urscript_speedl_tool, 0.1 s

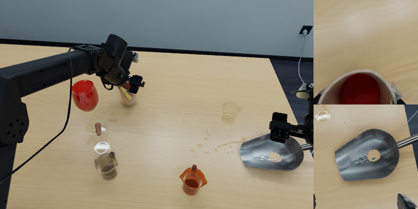R 323 410 276, 12 87 48, 97 1 -26, 87. L -103 522 576, 23 83 50, 91 0 -42, 64. Camera 605, 0 74 68, 100 0 0

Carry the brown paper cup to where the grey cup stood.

speedl(in_tool([0.000, 0.000, 0.000, 0.00, 0.00, 0.00]), a=5) # right
rq_move(1) # right
speedl(in_tool([0.005, 0.003, -0.011, 0.00, 0.00, 0.00]), a=5) # left
rq_move(74) # left
